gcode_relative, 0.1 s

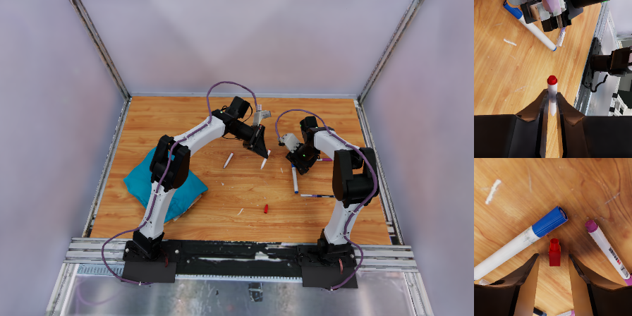R 338 -257 16, 12 17 -98, 80 -60 0, 33. L 338 -95 127, -20 -85 -48, -54 -31 78, 8. Camera -178 -12 970, 51 3 -86, 3 -100 -1

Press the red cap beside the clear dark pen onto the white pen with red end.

T1 G91 G1 X0.0 Y0.0 Z0.0 A0.0 B0.0 C0.0 S32.1
T2 G91 G1 X0.0 Y0.0 Z0.0 A0.0 B0.0 C0.0 S0.0
